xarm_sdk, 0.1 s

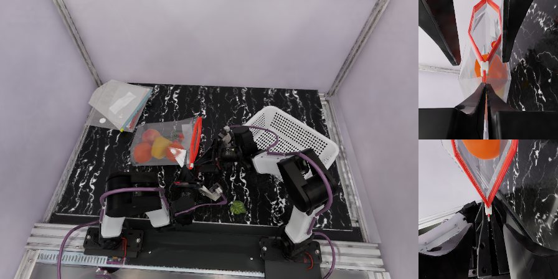R 254 21 129, 6 93 -36, -8 -35 -93, 38. L 242 73 112, 99 -10 -4, -6 -24 -97, 2. Camera -188 -42 967, 55 4 -83, 6 -100 0
right.set_servo_cartesian([253.9, 20.7, 128.5, -111.0, 3.1, -5.0])
right.set_gripper_position(370)
left.set_servo_cartesian([242.0, 73.2, 111.6, -92.2, -14.1, -95.1])
left.set_gripper_position(17)

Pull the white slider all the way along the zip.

right.set_servo_cartesian([258.0, 34.3, 124.8, -110.7, 2.9, -5.9])
right.set_gripper_position(377)
left.set_gripper_position(0)
